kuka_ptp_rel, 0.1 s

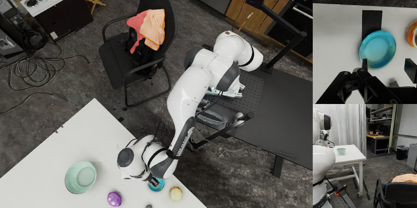R joints 65 47 10 -76 17 122 -11, 733 -143 94, 12 35 -93, 27 89 37, 61. Camera 679 -147 1062, -32 -14 -94, -42 91 0

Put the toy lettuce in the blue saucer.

PTP_REL {A1 2.37, A2 0.03, A3 -0.85, A4 0.28, A5 -1.86, A6 -0.06, A7 2.04}
GRIP(87.8)
